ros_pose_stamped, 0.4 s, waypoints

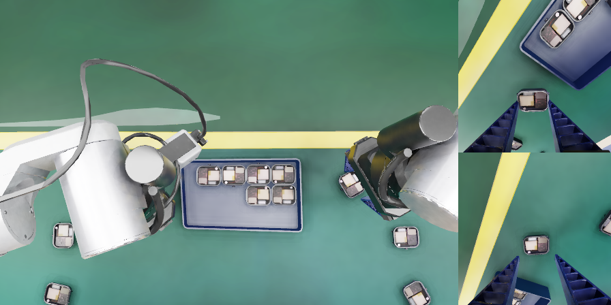R 321 -207 47, 0 0 -100, -88 -48 0, 54. L 301 144 60, 0 -1 -100, -74 -67 1, 44. Camera 300 5 709, 11 1 -99, 0 -100 -1
right_pose: {position: {x: 0.3214, y: -0.2075, z: 0.0469}, orientation: {x: 0.861, y: -0.508, z: 0.001, w: 0.002}}
right_gripper: {position: 0.0541}
left_pose: {position: {x: 0.3009, y: 0.1435, z: 0.0598}, orientation: {x: 0.913, y: -0.408, z: -0.001, w: 0.004}}
left_gripper: {position: 0.0437}

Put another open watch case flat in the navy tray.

right_pose: {position: {x: 0.3213, y: -0.2075, z: 0.0469}, orientation: {x: 0.861, y: -0.509, z: 0.001, w: 0.002}}
right_gripper: {position: 0.0549}
left_pose: {position: {x: 0.2982, y: 0.0891, z: 0.0567}, orientation: {x: 0.964, y: -0.266, z: -0.002, w: 0.003}}
left_gripper: {position: 0.0315}
